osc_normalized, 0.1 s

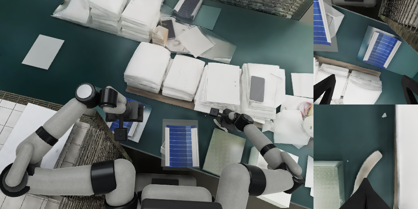R 423 -277 34, 8 21 -97, 95 -30 1, 0. L 304 184 389, 1 -4 -100, -3 100 -4, 89. Camera 25 52 1212, 38 2 -92, 5 -100 0

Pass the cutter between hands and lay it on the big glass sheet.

[0.000, -0.003, 0.000, 0.000, 0.000, 0.000, 1.00, 0.000, 0.000, 0.000, 0.000, 0.000, 0.000, -0.98]
